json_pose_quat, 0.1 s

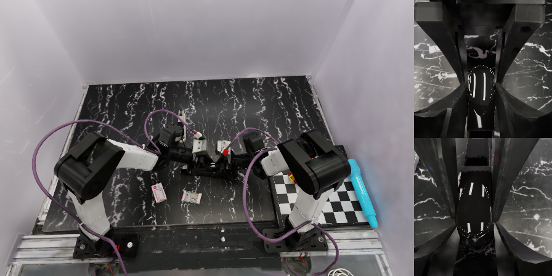R 254 -60 20, 8 92 -38, 100 -9 -3, 36. L 255 -46 58, -9 -94 -34, -100 8 3, 29. Camera -129 -37 835, 55 0 -84, -3 -100 -2
{"right": {"position": [0.254, -0.060, 0.020], "rotation": [0.383, -0.620, -0.554, -0.403], "gripper": 0.036}, "left": {"position": [0.255, -0.046, 0.058], "rotation": [0.433, 0.560, -0.595, 0.381], "gripper": 0.029}}

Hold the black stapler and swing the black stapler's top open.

{"right": {"position": [0.255, -0.061, 0.020], "rotation": [0.380, -0.619, -0.556, -0.405], "gripper": 0.000}, "left": {"position": [0.258, -0.027, 0.102], "rotation": [0.425, 0.562, -0.601, 0.378], "gripper": 0.018}}
